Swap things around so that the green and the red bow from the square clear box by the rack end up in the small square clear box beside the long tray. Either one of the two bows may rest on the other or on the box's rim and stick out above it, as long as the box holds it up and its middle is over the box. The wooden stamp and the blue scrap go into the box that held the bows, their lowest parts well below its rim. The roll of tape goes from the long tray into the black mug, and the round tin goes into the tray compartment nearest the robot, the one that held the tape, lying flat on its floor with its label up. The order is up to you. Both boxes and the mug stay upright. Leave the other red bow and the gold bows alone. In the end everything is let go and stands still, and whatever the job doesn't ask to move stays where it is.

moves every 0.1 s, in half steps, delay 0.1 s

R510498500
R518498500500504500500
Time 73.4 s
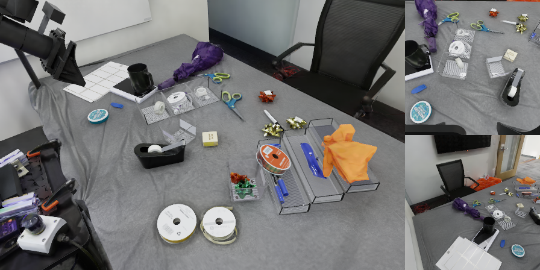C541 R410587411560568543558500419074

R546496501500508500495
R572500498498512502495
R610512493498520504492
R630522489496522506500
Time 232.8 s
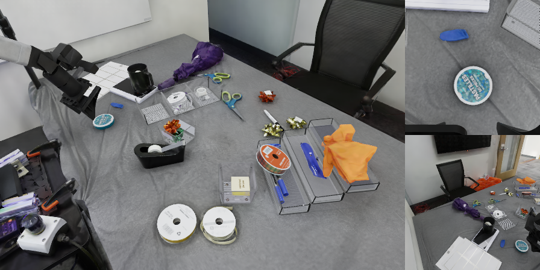C541 R388637436523591536584500446073

R523576533
R525560539506500496500
R525544541506500496500
R525532543506500498500
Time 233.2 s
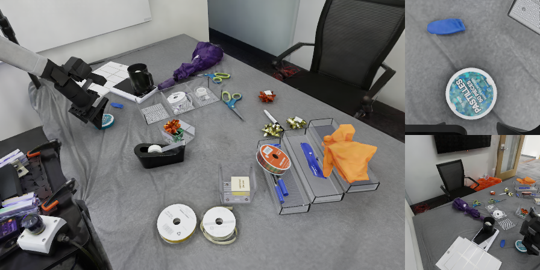C541 R390650438521592533584500446073

R527518545506500498500
R529510547508500496500
R525506541508500496500
R517510530506500498500
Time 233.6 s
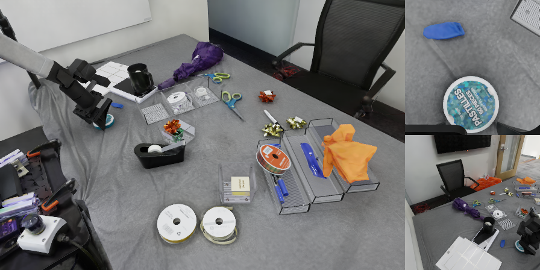C541 R392652441522592534584500446073

R513512524
R513512524
R513512524
R511512524
R510508520
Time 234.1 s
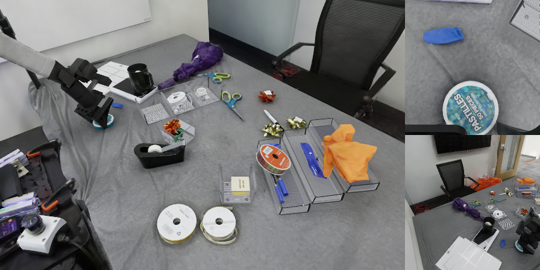C541 R393653442522591534584500446073

R506504512
R504500508
R502500506
hold
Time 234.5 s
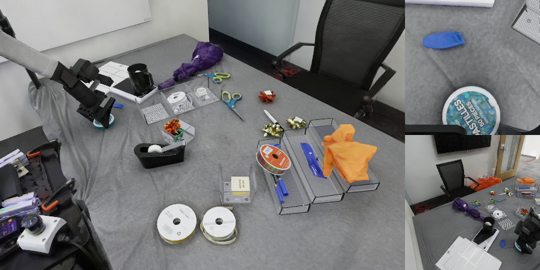C541 R393654443522591535584500446073

hold
hold
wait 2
R500500500500500500491
R500500500500500500491
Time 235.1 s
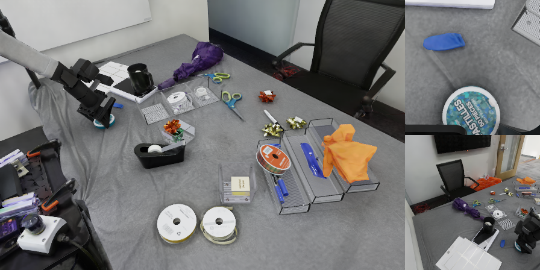C541 R394653444522591536584501446073

R500500500500500500492
R498500498500500500493
R500500498500500500494
R500500498500500500494
R498500498500500500504
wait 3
R504462508506500496500
R510424516512500490500
R508402512510500492500
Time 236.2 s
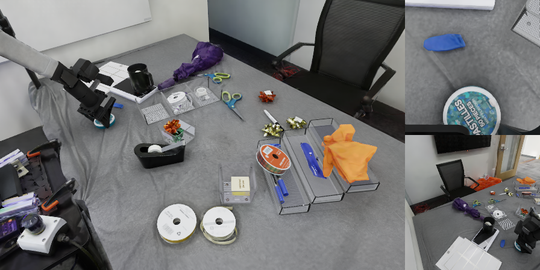C541 R394653444522591536584501446071

R506380508506500494500
R520384512500506500500
R528402511492512506500
R550428511488522508500
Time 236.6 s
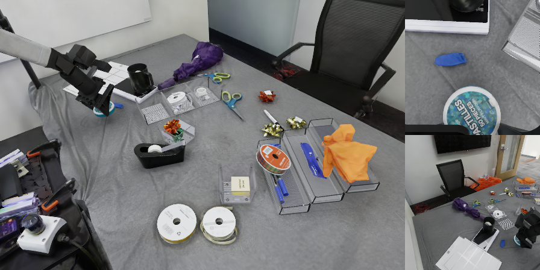C541 R397640449525588540584501446071

R564454512486530510500
R572488506484534512500
R572506498480536514500
R572508490482538512500
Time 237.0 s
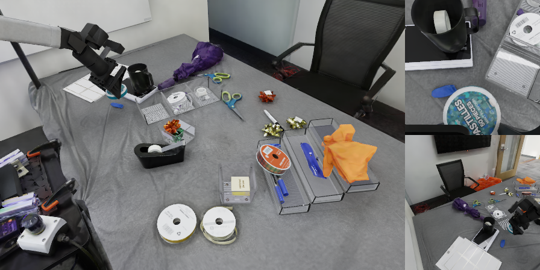C541 R411629458529587539577503436071

R576500492484540508500
R574498488486540506500
R574500486488540506500
R565508476488538508500
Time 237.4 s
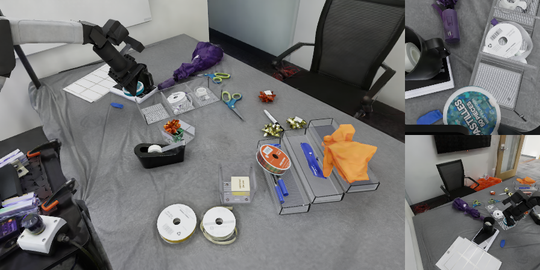C541 R426629462534588533565503424071

R557514467486536508500
R539516463486530508500
R529516465486526508500
R513514468486520508500
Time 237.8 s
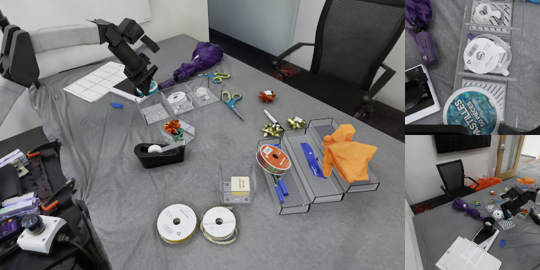C541 R437629461538589527552504415071

R505510472488516506500
R495510474488512506500
R493508476490508506500
R495506478490506504500
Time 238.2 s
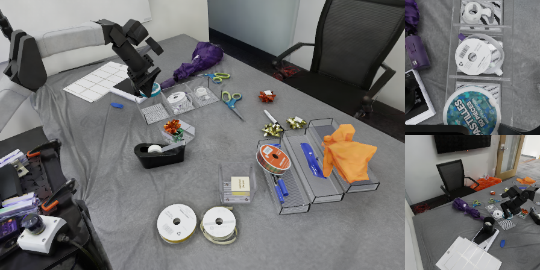C541 R439630460538590524547503412071

R494506480490506502500
R496506482492506502500
R496506482492506502500
R496506484492504502500
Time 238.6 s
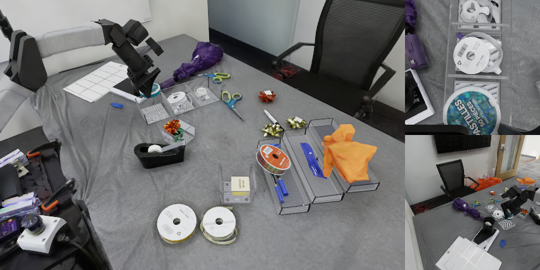C541 R439630459538590522546502411071

R496504488494502502500
R498502494
R500500498
hold
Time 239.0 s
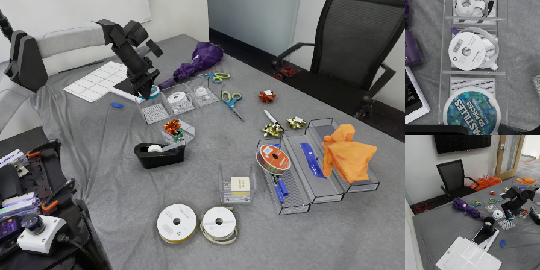C541 R438631457537591519545500411071

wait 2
R504508502
R508518504502502500500
R512542506
R516566508502504500500
R514582510
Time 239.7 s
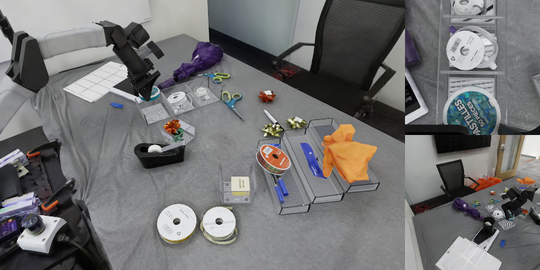C541 R439633457537591518544500410071

R508592508
R504584506
R506570508
R510550512506500494500
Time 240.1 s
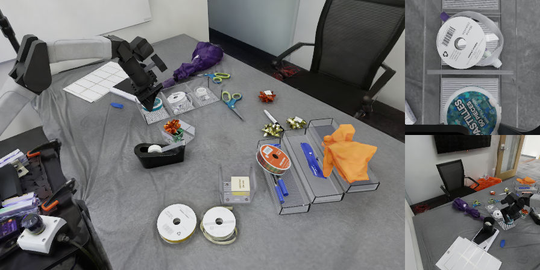C541 R439645456535592516543499410071

R512540512506500494500
R510534512504500494500
R506534508
R502532504
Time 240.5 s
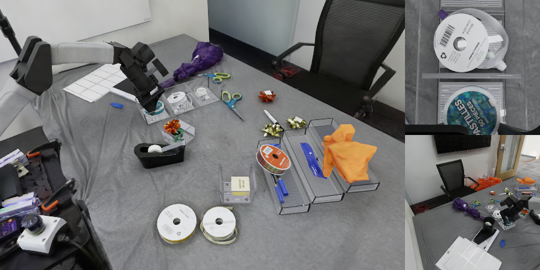C541 R440649458537591517543500410071

R498528502
R498522502502500500514
R496520502
R496518502
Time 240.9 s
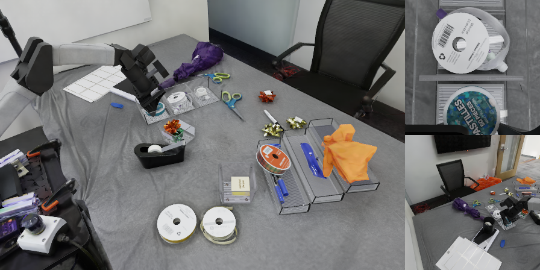C541 R440651458537591517543500410072

R496518502
R496512502
R498504504
hold
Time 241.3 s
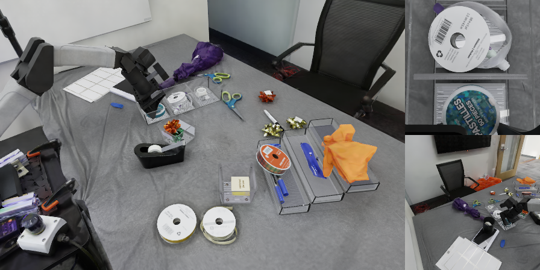C541 R440653457537591517543500410073

hold
hold
hold
hold
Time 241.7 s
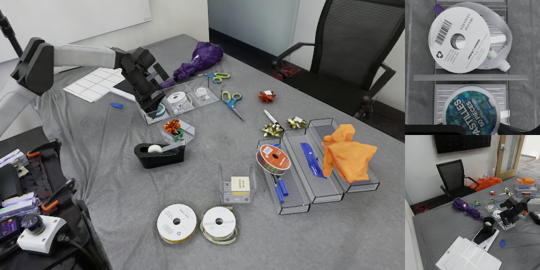C541 R440653458538591518543500410073

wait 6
R506446506506498492500
R514394512512500486500
R516354514518500480500
R520318518523500477500
R497350526518508484500
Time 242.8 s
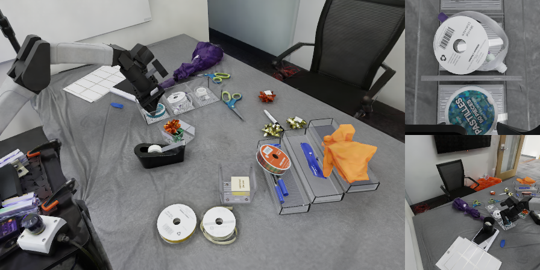C541 R441650458539590519543501410073

R473406531512516496500
R419460544504538510488
R371486557499554522488
R342492562497570522488
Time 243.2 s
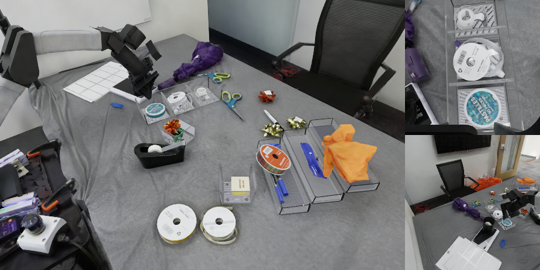C541 R440634463546585525536508407065

R337494560496578518500
R355506535492582510482
R376514509488584506491
R406514488488576500493
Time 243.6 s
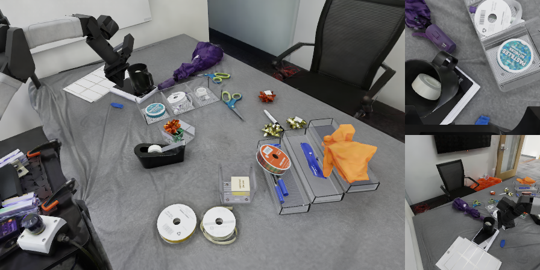C541 R410630480543589513504513401039

R432506482488566494508
R463500477490550490500
R480496480492538490500
R495498478492524492500
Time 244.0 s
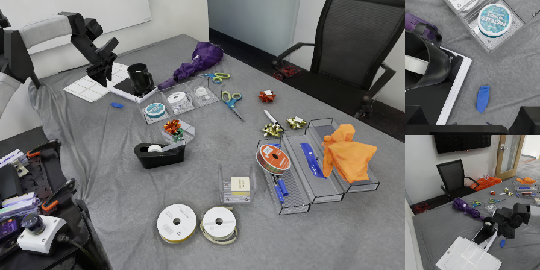C541 R397631481545589499477510403040

R502498482492516494500
R508498486494508494500
R508500488494506494500
R506502488492502496500
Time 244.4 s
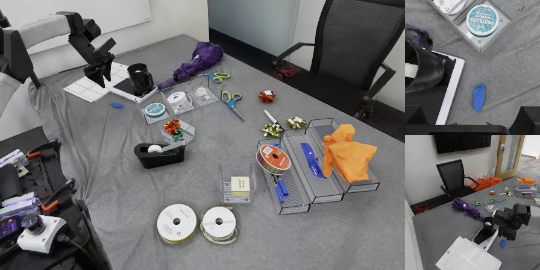C541 R397631480546589495469510405040

R506502488492502496500
R504502490494500498500
R502500494
R502500496
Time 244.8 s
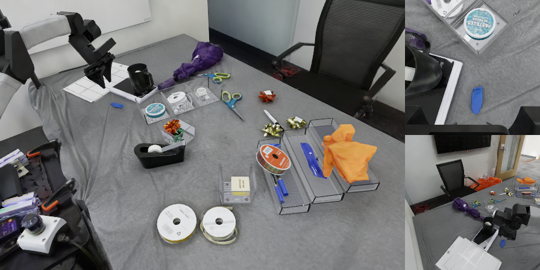C541 R397631478547588492468509406040

hold
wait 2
R502512500498500500500
R504526500
R512556498492498502500
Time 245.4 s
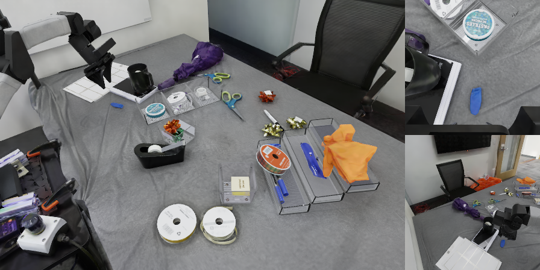C541 R397631478548588491468508405040

R516584496490498506500
R520602496488498506500
R526600499492498506500
R532574503
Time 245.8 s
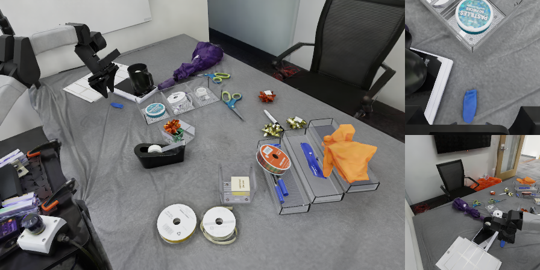C541 R397641476546588485469500405040

R532552509504498502500
R526536511
R520536510
R512528508
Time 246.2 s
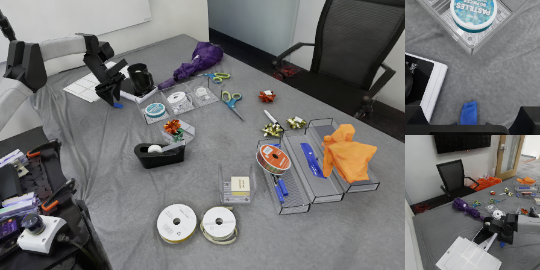C541 R401651475544588482468497405040

R508524506
R506518504
R504516504
R504514504
